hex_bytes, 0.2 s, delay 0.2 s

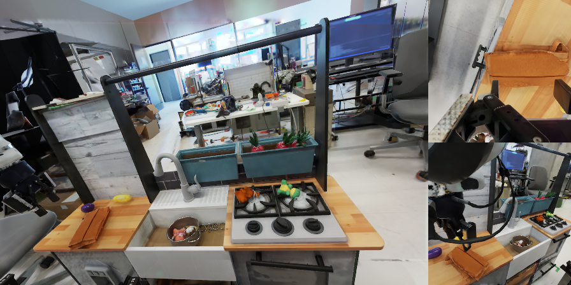R -618 289 444, 17 99 4, -26 1 97, 66. Camera 453, -8 38 92, 98 21 0

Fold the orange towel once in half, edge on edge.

7F780A7FC800800800422
